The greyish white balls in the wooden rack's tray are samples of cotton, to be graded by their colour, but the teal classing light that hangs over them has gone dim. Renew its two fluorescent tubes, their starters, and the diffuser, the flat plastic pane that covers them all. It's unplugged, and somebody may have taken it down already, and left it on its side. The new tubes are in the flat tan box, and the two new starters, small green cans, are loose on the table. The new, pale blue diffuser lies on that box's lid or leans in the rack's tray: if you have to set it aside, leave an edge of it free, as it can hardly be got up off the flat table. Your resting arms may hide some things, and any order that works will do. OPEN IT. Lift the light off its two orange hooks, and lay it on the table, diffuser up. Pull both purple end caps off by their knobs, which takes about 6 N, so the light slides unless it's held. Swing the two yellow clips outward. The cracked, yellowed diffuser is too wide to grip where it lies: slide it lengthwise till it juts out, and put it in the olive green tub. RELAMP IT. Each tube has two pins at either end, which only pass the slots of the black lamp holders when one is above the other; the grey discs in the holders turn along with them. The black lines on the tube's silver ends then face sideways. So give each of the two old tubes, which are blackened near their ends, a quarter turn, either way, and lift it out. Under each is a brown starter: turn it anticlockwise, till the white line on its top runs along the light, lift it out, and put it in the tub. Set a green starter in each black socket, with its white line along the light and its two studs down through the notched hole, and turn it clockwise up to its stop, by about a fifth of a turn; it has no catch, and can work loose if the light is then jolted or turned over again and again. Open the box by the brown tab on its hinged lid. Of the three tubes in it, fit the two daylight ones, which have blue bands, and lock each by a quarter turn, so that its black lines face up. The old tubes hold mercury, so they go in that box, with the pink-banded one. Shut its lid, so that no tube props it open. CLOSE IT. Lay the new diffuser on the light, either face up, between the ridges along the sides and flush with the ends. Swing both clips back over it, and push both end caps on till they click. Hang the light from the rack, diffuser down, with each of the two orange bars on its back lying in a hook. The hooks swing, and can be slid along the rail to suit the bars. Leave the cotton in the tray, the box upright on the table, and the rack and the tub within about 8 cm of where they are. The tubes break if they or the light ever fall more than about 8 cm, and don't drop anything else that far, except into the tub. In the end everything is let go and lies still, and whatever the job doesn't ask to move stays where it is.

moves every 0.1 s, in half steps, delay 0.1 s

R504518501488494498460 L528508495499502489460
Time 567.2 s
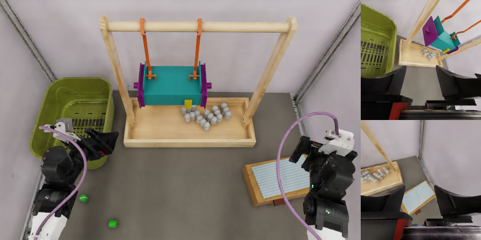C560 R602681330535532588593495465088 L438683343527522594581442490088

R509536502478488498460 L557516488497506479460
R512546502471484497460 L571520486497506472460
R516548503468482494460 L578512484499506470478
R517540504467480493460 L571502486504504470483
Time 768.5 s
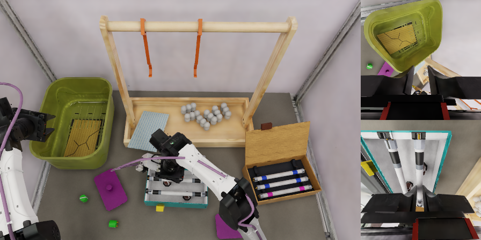C560 R495741322483597486504515599015 L389686355491574566520436574040

R504484485496494502490
R503484487496494502490
R503484487496494502490
R503484487496494502490
R503486487496494502490
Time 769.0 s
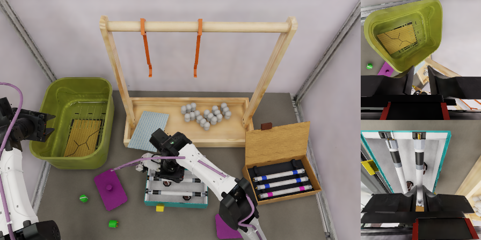C560 R495740322482597486503515599015 L389686355491574566520436574040

R503488487496496502490
R502488488
R503490490
R502490491
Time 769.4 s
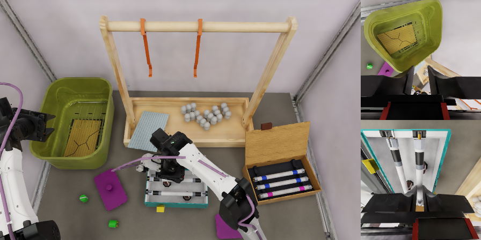C560 R495740322482597484501516599015 L389686355491574566520436574040

R502490494
R504490495
R504490495
R503492497
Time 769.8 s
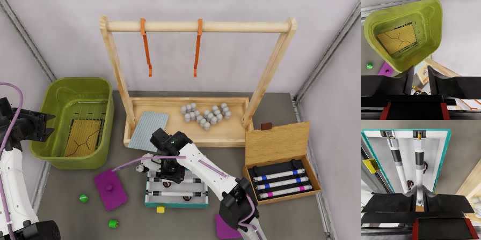C560 R495740321482597484501517599015 L389686355491574566520436574040

R503492497
R501494498
hold
hold
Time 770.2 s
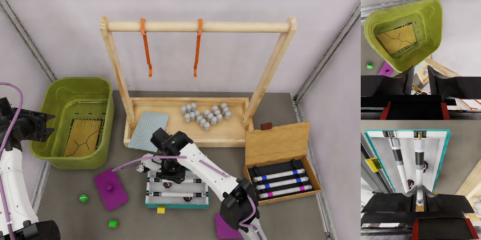C560 R496739321482597483501517599015 L389686355491574566520436574040

hold
R500504503
R499504504
R499504504
R500504503
R500502503
R500504503
R504490498500500497490 L522510495501514508494
R509478492497500495490 L545520490500530518494
R504468495498502496490 L568534481498540524500
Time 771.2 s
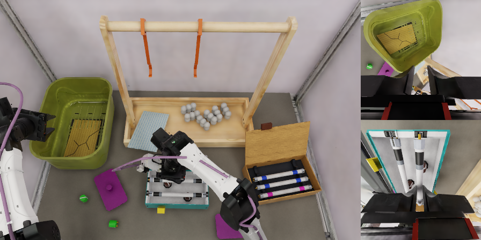C560 R496738321482597483501517598015 L390687355491574566522436574036

R500464500500502497490 L581534471497546529500
R497478503501502498490 L566518471501538527500
R499484504505510504490 L560514472501536527500
R503486505508518506490 L558522470500536526500
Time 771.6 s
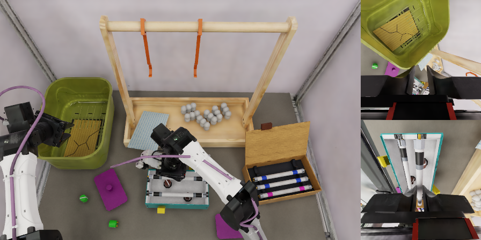C560 R496730321480597485503516599015 L405693352500576565544442568034

R504482508509522510490 L553528471498534524500
R516482506511530512490 L560534469495536525500
R527492505510538513490 L564534470497536526500
R529508503507536511490 L553526474499530523500
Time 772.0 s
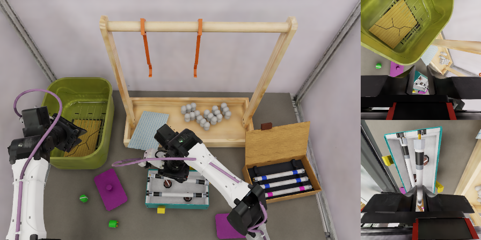C560 R499727318477597488513515598015 L414697349504578563559447561034

R534514503505540509490 L556530471499532523500
R534516503505542509490 L556530471499534523500
R531518500502536507490 L545526475501528521500
R534514500502538507490 L551530473498532522500
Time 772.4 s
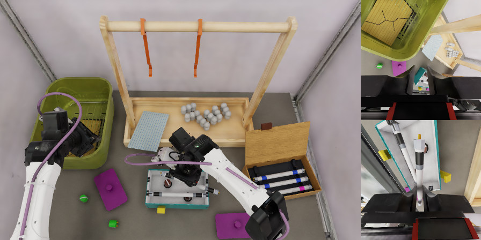C560 R509728314473596493534516593015 L426703345509580560574455549034

R536514504504540508490 L556530474499534523500
R531518500502534507490 L546528476499528520500
R536518501502536507490 L551532473498530522500
R536516507504538508490 L554532472499532523500
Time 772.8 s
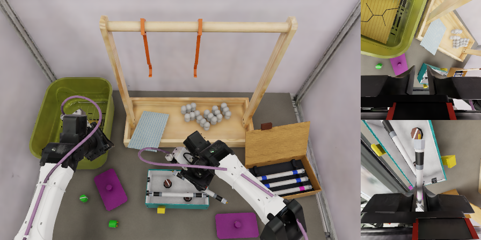C560 R515728312471596497549517586015 L435706342512581557583461538034

R530520507503534505490 L545528475499528520500
R535518508502538507490 L550532471498532522500
R535518511502538507490 L553534471496532523500
R531520510502534504490 L542534475498528522500
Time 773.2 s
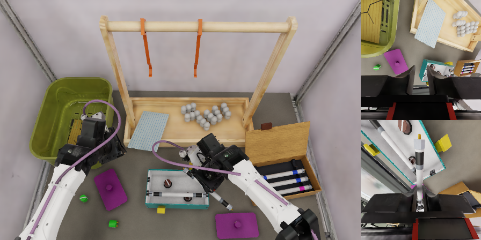C560 R523728310469595503565519574015 L446710338515583554592468523034

R535520511502536504490 L550542474495530522500
R535518514503538505490 L552552475494532523500
R533522514502532504490 L542550480492528522500
R538520516503536505490 L549554476492532525500
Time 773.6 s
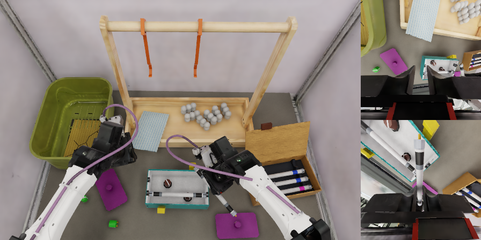C560 R529728309468595507576521562015 L456713335518584551596474509034

R539520519503538505490 L553554474492534525500
R534522515502534504490 L542546478494528523500
R537520518502536504490 L549546476494532523500
R537520521503538503490 L550544477495534525500
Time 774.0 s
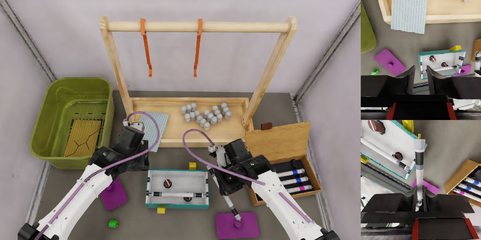C560 R536729309468594513586522546015 L466719331519588544598483493034

R533522517503532503490 L542536480498530522500
R539520519503536503490 L551532483498532522500
R542520522503536503490 L557530485499534520500
R536520522503534503490 L550522490500530518500
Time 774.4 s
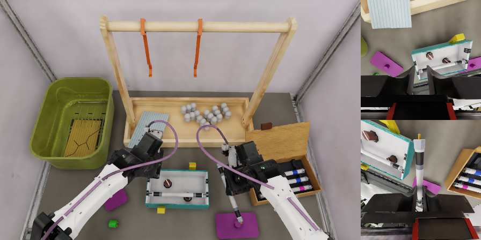C560 R543729309469593519593525528015 L477725327518591538597491476034

R540522523502536501490 L550534490502528517500
R540522523502536501490 L552542491503526515500
R538522524502534501490 L548540498503524513500
R546522526503538503490 L530556499501516511500
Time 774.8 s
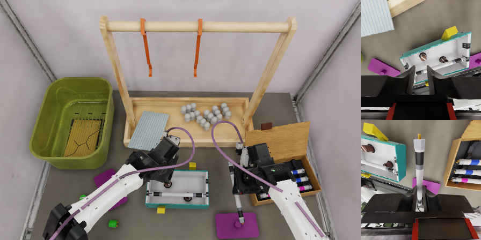C560 R548730310471593523596526512015 L485730325518592535593495463034

R549522525503542503490 L508568496498508509500
R540522523503534500490 L493556496499502507500
R545520527502536501490 L484546494498500509500
R548522530502540501490 L486530498498500509500
